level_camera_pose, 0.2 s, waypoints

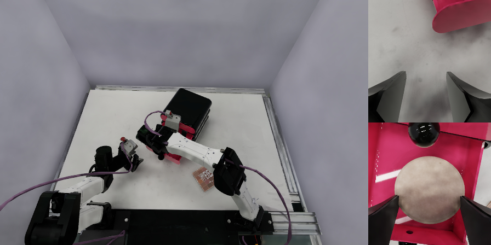R -32 807 417, 25 70 67, 95 -5 -30, 79. L -201 877 378, 61 42 67, 74 -1 -67, 57. Camera 938, 2 84 55, 100 -3 0
R492702354525570567595495470079 L450719345561542567574499433057

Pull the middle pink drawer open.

R489703356522570568596499470039 L451722342564542564571499429059
